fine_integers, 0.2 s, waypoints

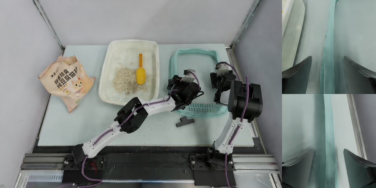R 468 -442 33, 90 -24 -36, -10 -93 36, 60. L 441 -165 56, 97 8 -22, 1 -95 -32, 61. Camera -174 5 949, 51 3 -86, 1 -100 -3
46775,-44183,3337,23227,1596,15028,6015,44090,-16475,5562,-22568,2779,-17741,6094

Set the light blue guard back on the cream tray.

47284,-44259,3644,23140,1610,15186,6110,44229,-15957,3281,-22498,3440,-17244,6120
